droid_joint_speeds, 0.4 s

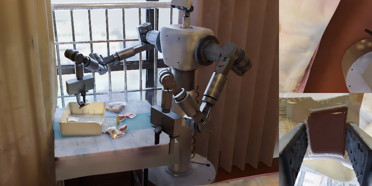R joints 166 -82 -125 -56 30 129 -70, 557 -325 121, -8 -22 -97, 100 -2 -8, 33. L joints -125 -84 107 -110 -23 140 -30, 487 422 136, 2 -2 -100, 1 -100 2, 94. Camera 1296 1410 860, -53 -78 -34, -83 56 0

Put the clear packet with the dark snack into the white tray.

[-0.22, 0.01, 0.03, 0.20, -0.18, -0.40, -0.13, 0.67, 0.00, 0.00, 0.00, 0.00, 0.00, 0.00, 0.00, 0.00]
